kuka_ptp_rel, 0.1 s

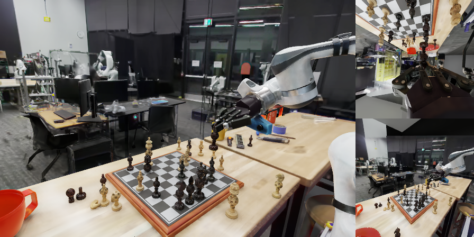R joints 35 -54 -67 -151 19 119 -103, 379 -19 245, 25 87 -43, -96 27 -1, 14. Camera 28 472 418, 72 -65 -25, -66 -75 5

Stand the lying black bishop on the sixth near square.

PTP_REL {A1 1.09, A2 0.40, A3 -2.16, A4 -0.58, A5 -0.55, A6 1.25, A7 -1.46}
GRIP(0.1)
